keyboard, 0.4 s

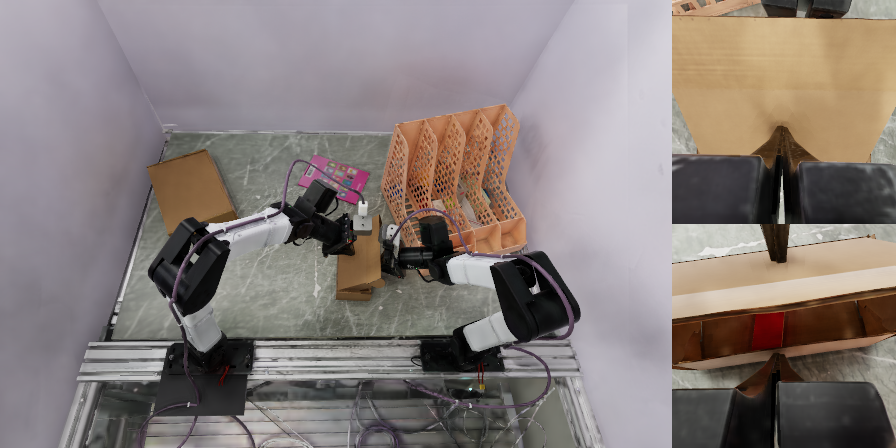R 137 900 420, -89 43 16, 18 1 98, 0. L 73 841 433, 80 59 -5, -4 -2 -100, 0. Camera 943, 3 85 52, 100 -4 0

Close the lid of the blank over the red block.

R> a1 r1 w1 q3 l1 z41 L> a4
